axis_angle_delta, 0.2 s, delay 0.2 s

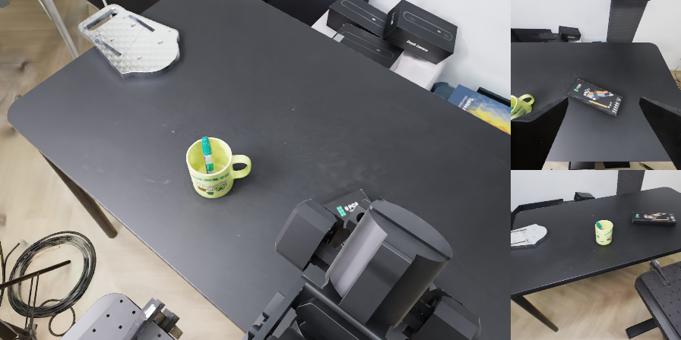R 356 -12 334, 75 -3 -66, -4 -100 0, 86. Camera 149 5 774, 41 31 -86, 61 -79 0

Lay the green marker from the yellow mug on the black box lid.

position: 0.5 2.7 -1.3; rotation: -0.09 0.30 0.95 5.8; gripper: 6.9
